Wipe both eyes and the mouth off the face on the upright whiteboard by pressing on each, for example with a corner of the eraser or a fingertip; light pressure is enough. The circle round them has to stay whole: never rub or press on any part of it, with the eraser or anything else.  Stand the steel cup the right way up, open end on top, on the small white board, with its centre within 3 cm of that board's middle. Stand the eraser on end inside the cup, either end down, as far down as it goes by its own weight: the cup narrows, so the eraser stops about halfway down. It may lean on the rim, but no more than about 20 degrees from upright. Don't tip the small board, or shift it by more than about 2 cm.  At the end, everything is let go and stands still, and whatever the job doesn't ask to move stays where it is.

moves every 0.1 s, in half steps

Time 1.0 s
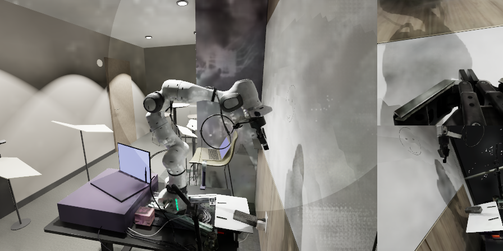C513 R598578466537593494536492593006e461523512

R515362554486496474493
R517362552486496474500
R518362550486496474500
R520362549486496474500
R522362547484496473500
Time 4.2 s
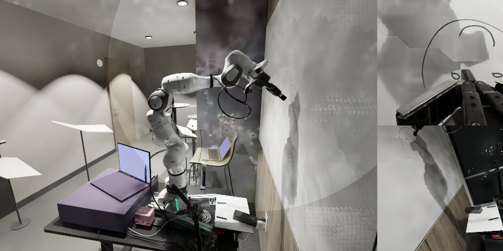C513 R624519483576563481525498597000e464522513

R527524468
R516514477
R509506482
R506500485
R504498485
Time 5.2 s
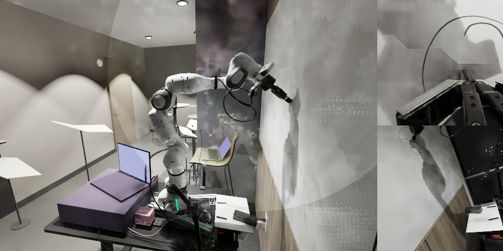C513 R629521481576563482525498597000e469521512

R512498480
R512498480
R512498480
R490498491
R467498499
R467498530
R467500560
R471506561
R487512565
R502516563
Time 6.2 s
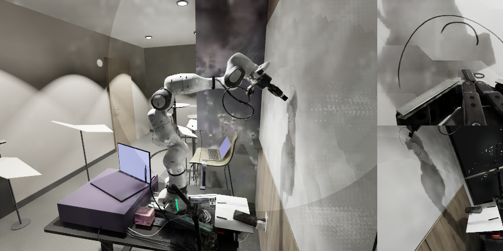C513 R629519492577561482523499597000e467521514

R509516542
R516514519499504504500
R514510495499504504500
R511504482499504504500
R510500480
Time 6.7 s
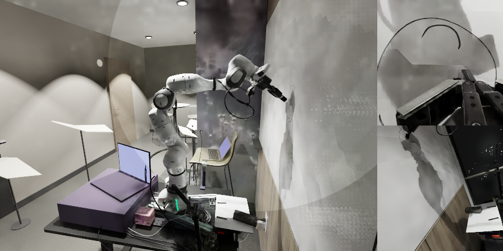C513 R632521498577562482523499597000e469521514

R509500484
R506500485
R506500485
R506500485
R506500485
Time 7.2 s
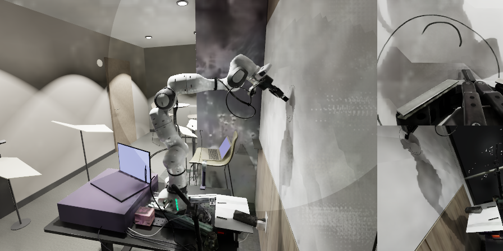C513 R633521497577562482523499597000e471521514

R510500484
R513500483
R513500483
R513500483
R490504489
R466508495
R460538493
R454568494
R456574492
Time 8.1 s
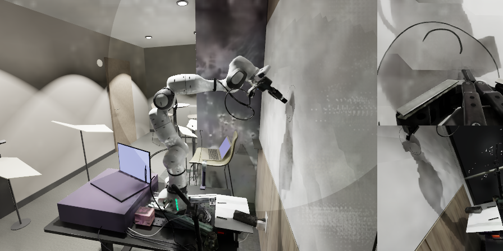C513 R631525497576563482523500597000e469521515

R468578489
R477574486
R484568483
R486556482
R491540481
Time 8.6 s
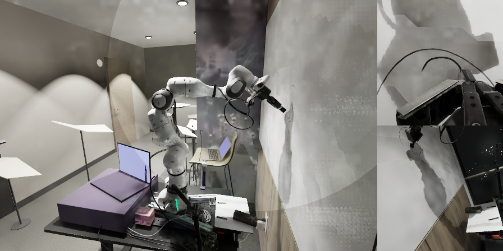C513 R631536497576563483523500597000e467522515

R496528478
R495518480
R497512481
R499510481
R501508482
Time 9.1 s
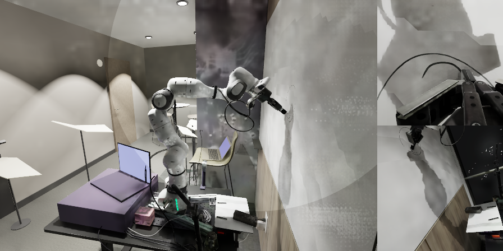C513 R632538497576563482523500597000e467522515

R503508480
R503506480
R505504481
R505502481
R507502481
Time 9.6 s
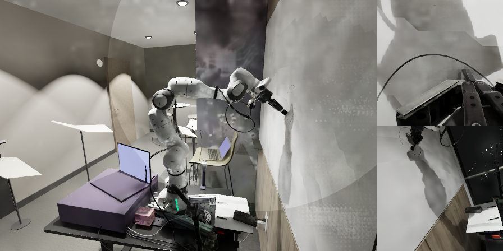C513 R633539496576563482523500597000e468521515

R509500482
R513500481
R513500481
R513500481
R513500481
R513500481
R513500481
R513500481
R513500481
R513500481
R513500481
R513500481
R513500481
R513500481
R513500481
R491500494
R467502508
R445516504501504504500
R422532496503504511500
R402550486504506518540
R391562481506504522540
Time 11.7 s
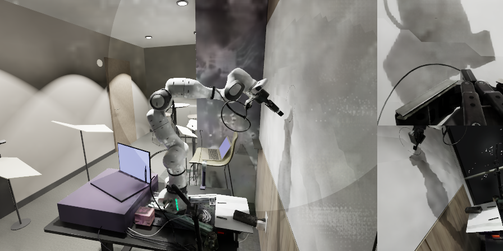C513 R628540497574565481524501597002e464522516

R387566482508502523540
R387572482510500523540
R390574485510498525540
R392578485510498525540
R398580487510496525540
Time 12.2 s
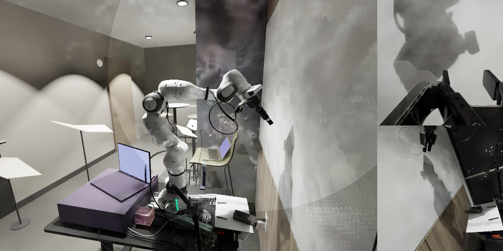C513 R611552492562577482528501596054e454526516

R402582486510496525539
R404584487511496528530
R409586486511496528521
R412588487513496528511
R416590488513496528500
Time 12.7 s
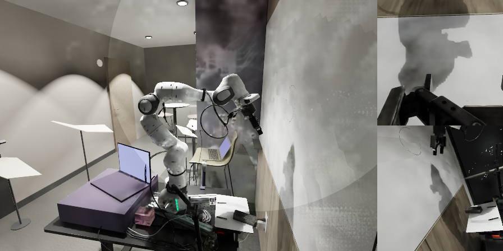C513 R598567488547587485529501596088e449528516

R420592489513496528500
R425592488513496528500
R428592489515496529500
R433592486515496529500
R438594485515496529500
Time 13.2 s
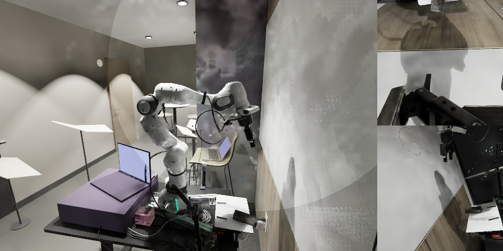C513 R587582483531595489529502596088e449528515

R442596484515496529500
R446598484516496531500
R447598482516496531500
R450596478515498531500
R448596478515498531500
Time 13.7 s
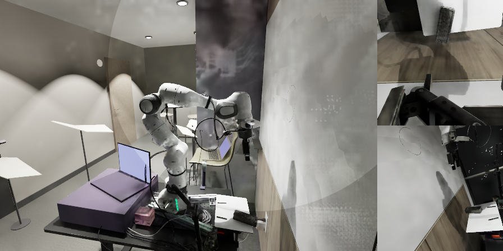C513 R580599480513599495529501596088e455525512

R449594476514498533500
R447594475514498533500
R447594473514498533500
R446594471512498532500
R446592471512500532500
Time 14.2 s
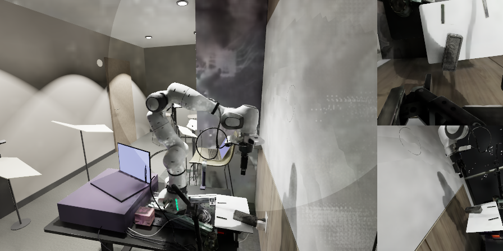C513 R573616475494600502530500596088e465522510

R446588471513500530500
R449578474511498528500
R454566477510498525500
R459554483509498521500
R464540488510498517500
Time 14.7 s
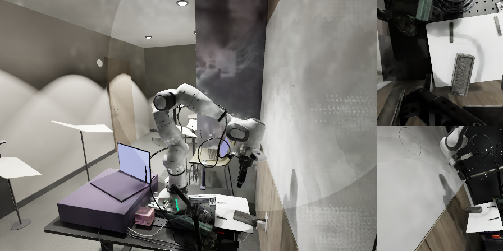C513 R567630471479598506530501595088e476520507

R468530489508498515500
R470522488507498512500
R474516489508500510500
R476512489508500510500
R476512489508500510500
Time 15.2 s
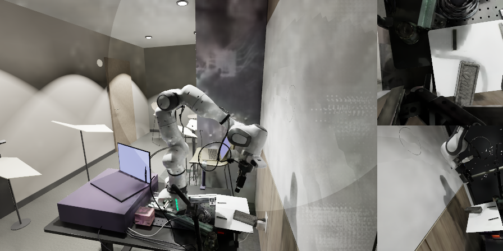C513 R564636470473596507530501595088e481520505

R478512490506498510500
R478510490506498508500
R481504493507498506500
R483500493507498506500
R485496494505500503500
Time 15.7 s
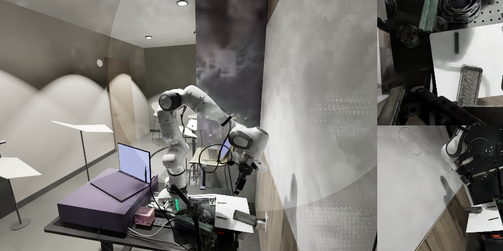C513 R563638469470595508530501595088e483520504

R485494494505500503500
R485494496
R485494496
R486494496
R492496500
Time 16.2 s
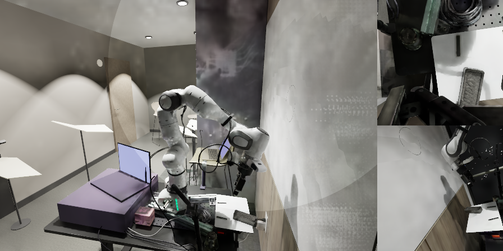C513 R562638468469595509530501595088e484520504

R495496503
R498498506
R500498506
R500498506
R502498507
R501498504
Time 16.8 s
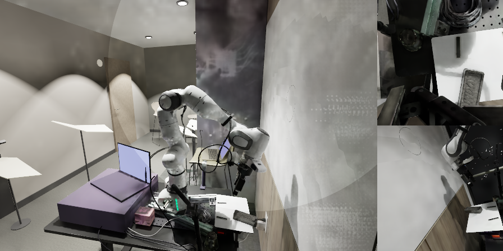C513 R561637468469594510530500595088e483520504

R501498504
hold
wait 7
R489520487503504505500
R481538472506508510500
R471560455508514517500
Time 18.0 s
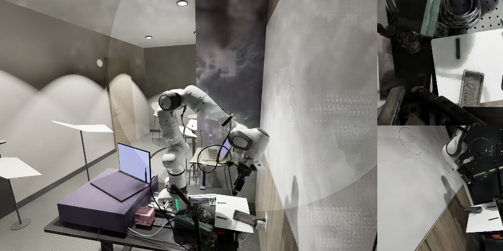C513 R560638467468594512532499595088e485520503

R464576441511516522500
R467582437512518524500
R473584433512518524500
R477584430510518523500
R479582430510518523500
